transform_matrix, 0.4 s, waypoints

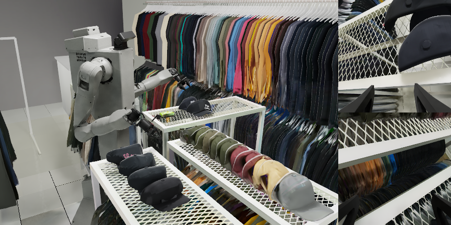R 456 -235 95, 80 2 -59, 32 -86 40, 89. L 335 742 133, 77 -28 -58, -59 -66 -47, 49. Camera 1053 -1716 839, -32 88 -34, 94 34 0
right matrix: 0.500 0.320 0.805 0.456 0.515 -0.857 0.021 -0.235 0.697 0.404 -0.593 0.095; gripper: 0.089
left matrix: 0.246 -0.592 0.768 0.335 -0.702 -0.655 -0.280 0.742 0.669 -0.470 -0.576 0.133; gripper: 0.049

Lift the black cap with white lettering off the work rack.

right matrix: 0.500 0.319 0.805 0.456 0.514 -0.857 0.020 -0.237 0.696 0.404 -0.593 0.093
left matrix: 0.050 -0.593 0.804 0.369 -0.646 -0.633 -0.427 0.742 0.762 -0.498 -0.415 0.054; gripper: 0.050
